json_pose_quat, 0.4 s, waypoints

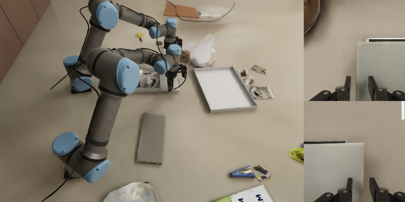R 602 81 69, 0 0 -100, -23 -97 0, 32. L 672 381 73, 0 0 -100, -23 -97 0, 32. Camera 280 -787 977, 15 64 -75, 98 -22 0
{"right": {"position": [0.602, 0.081, 0.069], "rotation": [0.000, -0.993, 0.115, -0.002], "gripper": 0.032}, "left": {"position": [0.672, 0.381, 0.073], "rotation": [0.001, -0.993, 0.115, 0.001], "gripper": 0.032}}

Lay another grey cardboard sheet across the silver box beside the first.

{"right": {"position": [0.601, 0.081, 0.133], "rotation": [0.001, -0.993, 0.114, -0.003]}, "left": {"position": [0.672, 0.382, 0.137]}}
